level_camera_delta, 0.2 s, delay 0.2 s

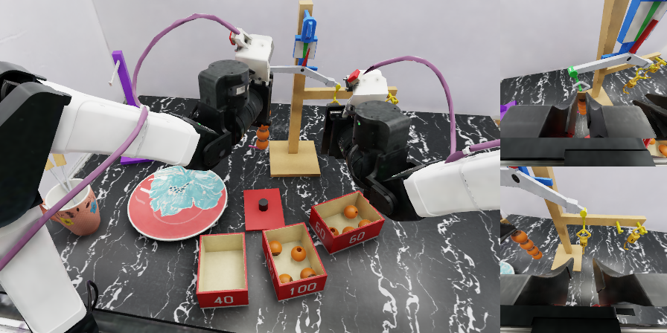R 170 387 524, -3 10 99, 100 -1 3, 42. L 18 343 571, 34 8 94, 94 2 -35, 15. Camera 552, -1 68 73, 100 2 0

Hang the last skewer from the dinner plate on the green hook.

R500500500500500500499 L499521501502484497485
